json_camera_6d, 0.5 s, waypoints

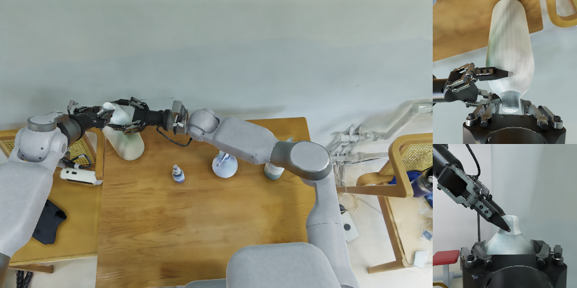R -333 -95 1066, -99 -12 2, 11 -91 41, 77. L -329 -104 1034, 20 -35 91, -96 -27 11, 34. Camera 1198, 0 -41 -91
{"right": {"position": [-0.333, -0.095, 1.066], "rotation": [0.029, -0.405, -0.914, 0.114, -0.907, 0.406], "gripper": 0.077}, "left": {"position": [-0.329, -0.104, 1.034], "rotation": [-0.207, 0.898, 0.389, -0.957, -0.268, 0.109], "gripper": 0.034}}

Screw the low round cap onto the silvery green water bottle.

{"right": {"position": [-0.335, -0.093, 1.067], "rotation": [0.026, -0.406, -0.913, 0.107, -0.907, 0.407], "gripper": 0.039}, "left": {"position": [-0.331, -0.104, 1.035], "rotation": [-0.314, 0.855, 0.413, -0.896, -0.411, 0.169], "gripper": 0.000}}
